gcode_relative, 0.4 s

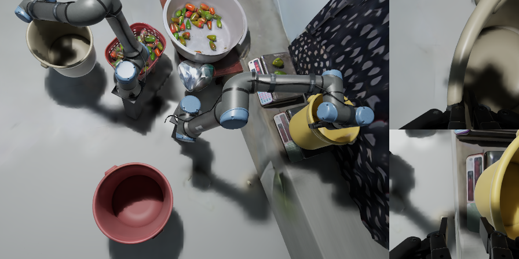R 117 -820 917, 16 8 -98, 66 -75 5, 39. L 167 795 629, 22 -3 -97, -72 -68 -14, 8. Camera -548 -241 2000, 31 -3 -95, 41 -90 17

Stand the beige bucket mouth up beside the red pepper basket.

T1 G91 G1 X0.0 Y0.0 Z0.0 A0.0 B0.0 C0.0 S39.7
T2 G91 G1 X116.3 Y39.0 Z-61.0 A-0.8 B0.7 C0.0 S0.2
